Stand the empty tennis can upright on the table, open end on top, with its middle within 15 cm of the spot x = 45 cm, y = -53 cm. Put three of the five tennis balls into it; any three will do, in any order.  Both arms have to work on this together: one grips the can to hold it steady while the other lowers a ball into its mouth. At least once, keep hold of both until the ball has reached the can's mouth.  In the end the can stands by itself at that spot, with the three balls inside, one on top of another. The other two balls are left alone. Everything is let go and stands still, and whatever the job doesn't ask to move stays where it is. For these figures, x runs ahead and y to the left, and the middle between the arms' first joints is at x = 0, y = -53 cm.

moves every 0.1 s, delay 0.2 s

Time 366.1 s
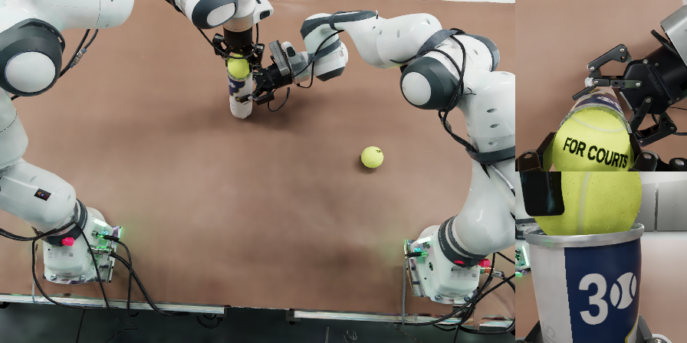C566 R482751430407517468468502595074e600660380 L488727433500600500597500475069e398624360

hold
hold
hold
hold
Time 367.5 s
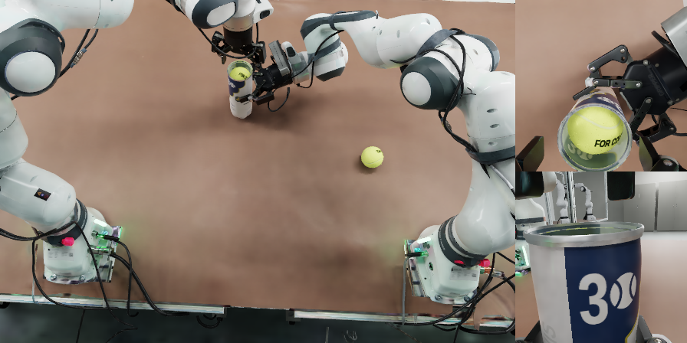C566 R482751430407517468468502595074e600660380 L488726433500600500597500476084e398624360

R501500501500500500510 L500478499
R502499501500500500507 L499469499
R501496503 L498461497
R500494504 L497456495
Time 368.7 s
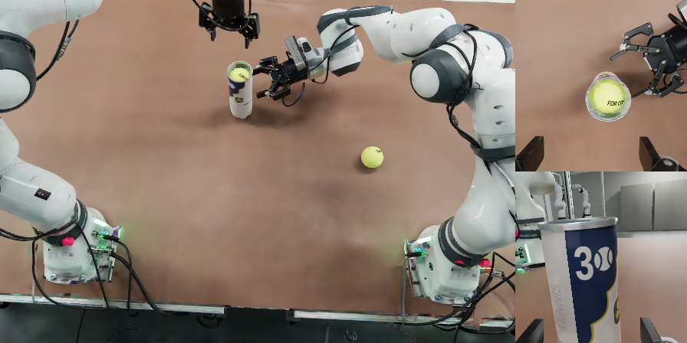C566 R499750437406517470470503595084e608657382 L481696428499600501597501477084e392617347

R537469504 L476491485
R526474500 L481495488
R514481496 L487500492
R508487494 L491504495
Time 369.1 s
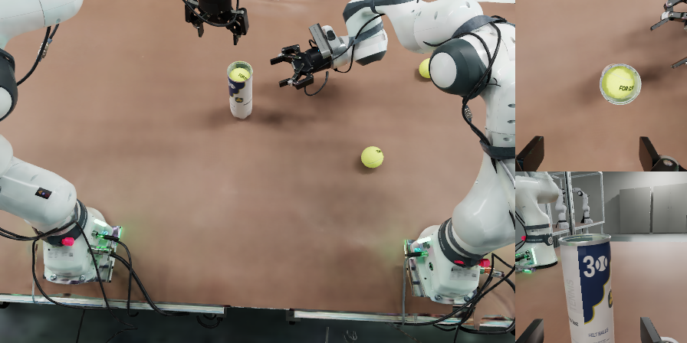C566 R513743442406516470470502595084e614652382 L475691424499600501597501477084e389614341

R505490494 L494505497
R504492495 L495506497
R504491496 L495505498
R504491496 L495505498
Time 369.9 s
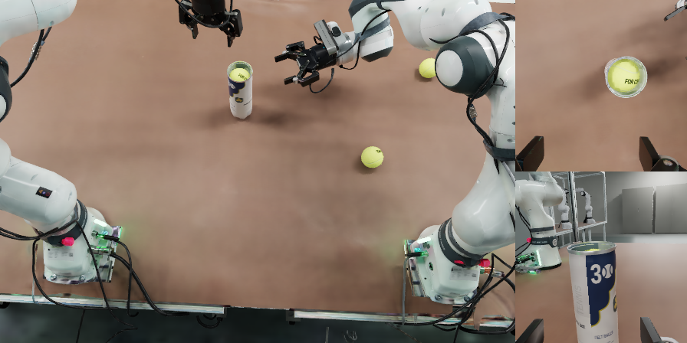C566 R515740441406517469469502595084e615649381 L472691423499600499597500475084e388614338

R498502498 L503500500
R499503500 L502500501
R500502501
R500501502
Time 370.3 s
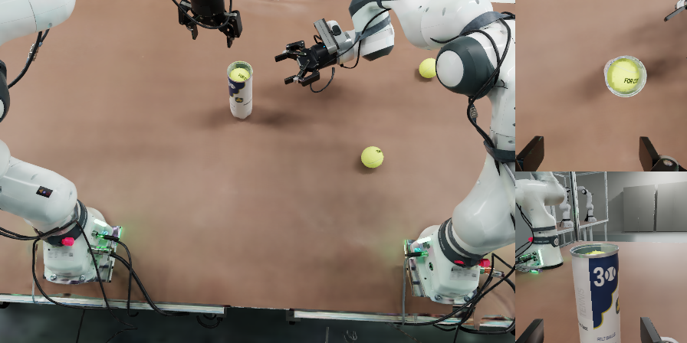C566 R515740440407518468468502595084e615648380 L472691422500600500597500475084e387613337

R500501502
R499501502
R499501502
R499501502
R499501502
R499501502
R499501502
R499501502
R499501502
R499501502
R499501502
R499501502
R499501502
R499501502
R499501502
R499500502
R499500502
R499499502
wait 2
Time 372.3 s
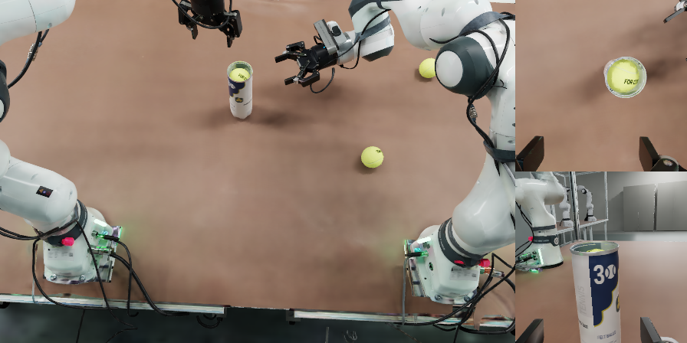C566 R515740440407518468468502595084e615648380 L472691423500600500597500475084e387613337

hold
hold
hold
hold
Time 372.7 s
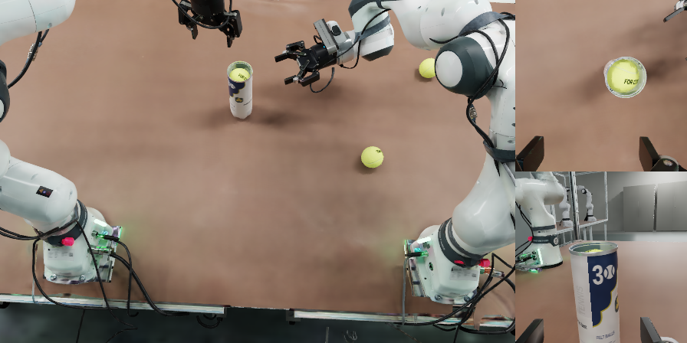C566 R515740441407518468468502595084e615648380 L472691423500600500597500475084e387613337

done
